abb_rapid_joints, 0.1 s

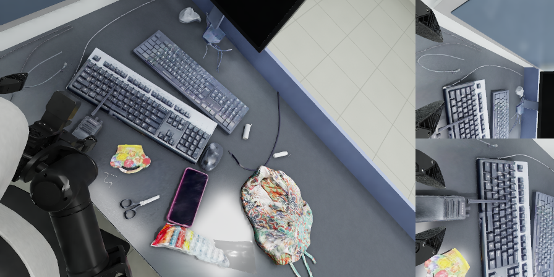R joints -3 -5 47 -122 -64 45 -89, 345 37 69, 62 -3 -79, -6 -100 -1, 64. L joints 23 23 19 -157 62 73 32, 380 229 173, 81 -12 -58, -14 -99 0, 92. Camera 113 -159 848, 46 -15 -88, 39 -85 35
T_ROB_R: MoveAbsJ [-3.4,-4.6,46.9,-122.2,-63.5,45.4,-89.3], vmax, fine, tool0;
T_ROB_R: g_MoveTo 63.7;
T_ROB_L: MoveAbsJ [22.6,23.1,19.5,-157.4,62.3,73.0,31.8], vmax, fine, tool0;
T_ROB_L: g_MoveTo 92.4;

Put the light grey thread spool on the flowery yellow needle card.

T_ROB_R: MoveAbsJ [-3.8,-4.5,46.2,-121.8,-63.0,45.7,-88.4], vmax, fine, tool0;
T_ROB_R: g_MoveTo 63.8;
